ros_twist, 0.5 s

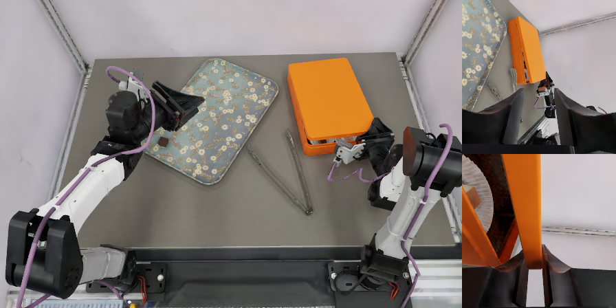R 409 -378 92, 98 19 -12, 12 0 99, 17. L 363 118 265, 77 -61 -20, -7 -38 92, 44. Camera -166 6 951, 49 3 -87, 0 -100 -4

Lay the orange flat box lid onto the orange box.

right_twist: {linear: {x: 0.000, y: -0.001, z: 0.001}, angular: {x: 0.01, y: -0.01, z: 0.01}}
right_gripper: {position: 0.000}
left_twist: {linear: {x: 0.000, y: 0.000, z: 0.000}, angular: {x: 0.00, y: 0.00, z: 0.00}}
left_gripper: {position: 0.044}
